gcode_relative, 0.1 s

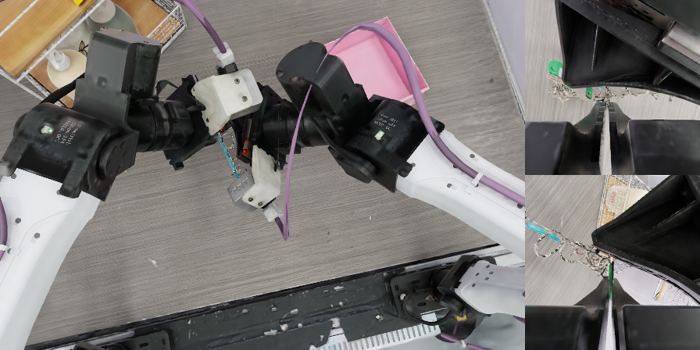R 341 17 228, 25 80 -55, 28 48 83, 4. L 314 44 223, 14 -64 -75, -98 -19 -1, 2. Camera 141 5 764, 18 -4 -98, -22 -98 0

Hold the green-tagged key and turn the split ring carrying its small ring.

T1 G91 G1 X-1.8 Y0.5 Z-0.6 A0.1 B0.4 C0.4 S0.0
T2 G91 G1 X0.2 Y0.6 Z1.0 A0.0 B-0.3 C0.0 S0.0
